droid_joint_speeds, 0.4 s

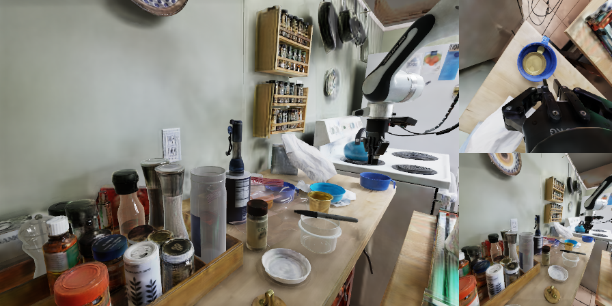R joints -7 -11 -39 -152 -6 141 -81, 295 -281 116, -1 6 -100, -64 76 5, 20. Camera 106 730 330, 68 -71 -21, -72 -69 0

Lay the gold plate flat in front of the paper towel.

[-0.01, 0.07, -0.01, -0.01, 0.02, 0.06, -0.10, 0.77]
